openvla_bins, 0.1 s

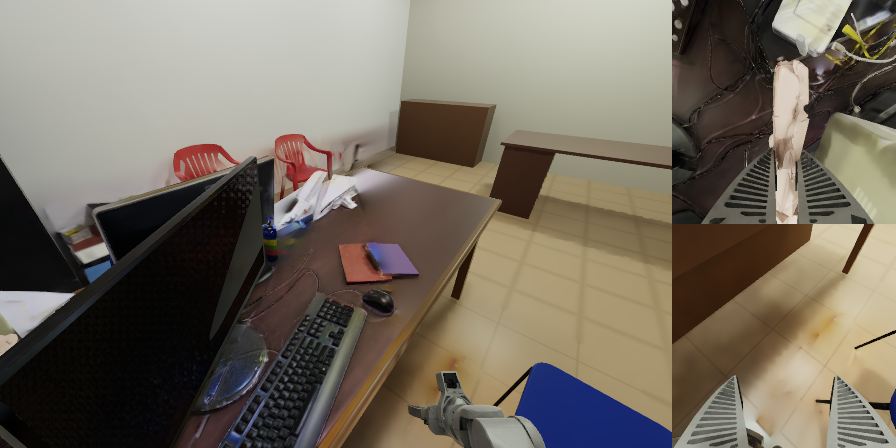R 275 525 771, 3 47 88, 100 -2 -2, 119. L -614 274 436, -10 79 61, -96 8 -26, 26. Base. Camera 670, 0 -86 -50

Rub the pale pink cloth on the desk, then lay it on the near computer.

128 128 128 128 128 128 252 134 120 97 123 131 126 32 128 128 128
